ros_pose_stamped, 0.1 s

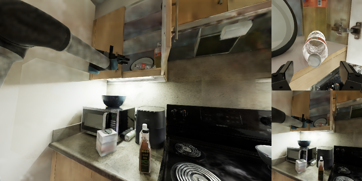R 619 -7 705, 63 -77 -7, -77 -64 0, 65. Camera -22 -349 400, 93 37 8, 36 -93 4
pose: {position: {x: 0.6191, y: -0.0069, z: 0.7055}, orientation: {x: 0.661, y: -0.313, z: 0.617, w: 0.290}}
gripper: {position: 0.0654}

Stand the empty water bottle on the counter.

pose: {position: {x: 0.6637, y: -0.0537, z: 0.6871}, orientation: {x: 0.637, y: -0.308, z: 0.637, w: 0.307}}
gripper: {position: 0.0650}
